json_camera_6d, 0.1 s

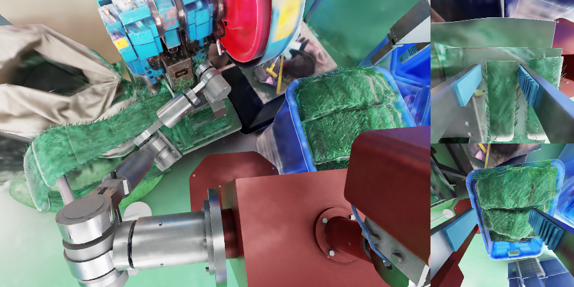R 485 -237 555, -3 26 97, 99 -9 6, 74. L 2 -149 851, 11 18 98, 42 89 -20, 50. Camera 804, 5 -25 -97
{"right": {"position": [0.485, -0.237, 0.555], "rotation": [-0.099, -0.962, 0.254, 0.995, -0.087, 0.057], "gripper": 0.074}, "left": {"position": [0.002, -0.149, 0.851], "rotation": [0.902, -0.431, -0.020, 0.418, 0.885, -0.204], "gripper": 0.050}}

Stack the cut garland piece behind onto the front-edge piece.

{"right": {"position": [0.485, -0.237, 0.555], "rotation": [-0.098, -0.962, 0.253, 0.995, -0.087, 0.056], "gripper": 0.074}, "left": {"position": [0.001, -0.149, 0.850], "rotation": [0.902, -0.431, -0.018, 0.418, 0.885, -0.205], "gripper": 0.051}}
